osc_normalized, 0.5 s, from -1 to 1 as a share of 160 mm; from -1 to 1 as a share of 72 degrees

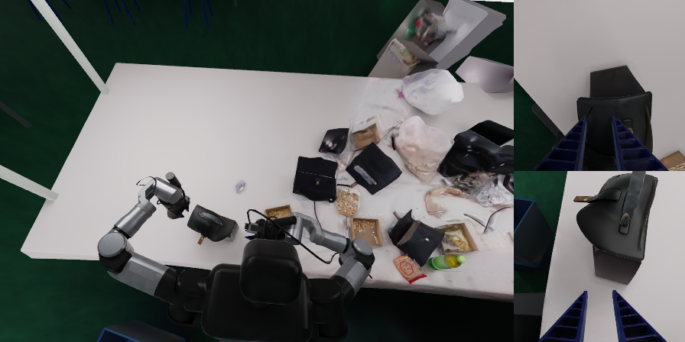R 266 68 187, 0 77 -64, 100 0 0, 30. L 342 383 198, -1 0 -100, 89 -46 -1, 30. Camera 18 12 1338, 46 2 -89, 7 -100 1

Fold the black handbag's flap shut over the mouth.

[0.000, 0.000, 0.000, 0.000, 0.000, 0.000, 0.42, 0.051, 0.069, 0.034, 0.003, 0.002, -0.002, 0.23]
